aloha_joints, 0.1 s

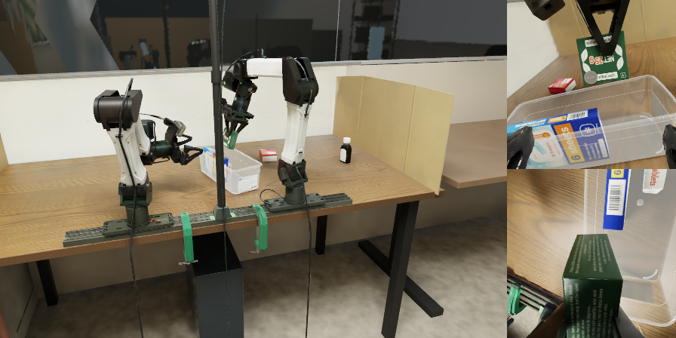R joints 24 83 81 -78 -16 7, 237 -94 208, 2 32 -95, 30 -91 -30, 22. L joints -15 70 11 55 60 18, 221 44 184, 27 -96 -5, -94 -25 -23, 85. Camera -1024 196 577, 89 -26 -36, -29 -96 0
[-0.260, 1.220, 0.194, 0.957, 1.055, 0.309, 0.90, 0.425, 1.453, 1.411, -1.353, -0.285, 0.121, 0.24]

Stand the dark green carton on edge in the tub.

[-0.246, 1.222, 0.179, 0.951, 1.071, 0.315, 0.90, 0.455, 1.444, 1.422, -1.422, -0.065, 0.166, 0.12]
